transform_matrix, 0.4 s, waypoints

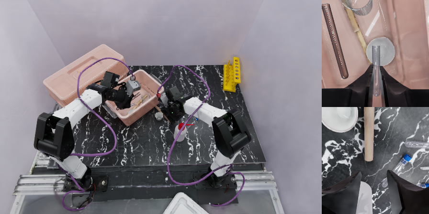R 311 -126 55, 32 19 -93, 64 -76 6, 41. L 365 116 120, 33 -54 -77, -85 -52 0, 10. Camera -153 -28 897, 54 -3 -84, -2 -100 2
right matrix: 0.697 0.644 0.316 0.311 0.619 -0.762 0.190 -0.126 0.363 0.063 -0.930 0.055; gripper: 0.041
left matrix: 0.399 -0.855 0.332 0.365 -0.660 -0.519 -0.543 0.116 0.636 -0.002 -0.771 0.120; gripper: 0.010

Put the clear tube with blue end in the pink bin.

right matrix: 0.666 0.624 0.410 0.330 0.533 -0.782 0.324 -0.100 0.522 0.002 -0.853 0.047
left matrix: 0.158 -0.971 0.180 0.405 -0.672 -0.239 -0.701 0.095 0.723 -0.010 -0.691 0.090; gripper: 0.000
